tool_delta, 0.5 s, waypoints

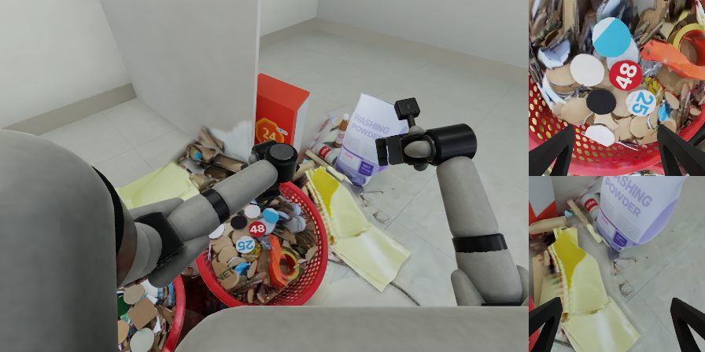R 346 437 526, 13 65 75, 98 -22 2, 89. L -17 562 467, -4 100 5, 46 7 -88, 66. Base. Camera 914, 0 72 70, 100 0 0

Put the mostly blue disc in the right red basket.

done
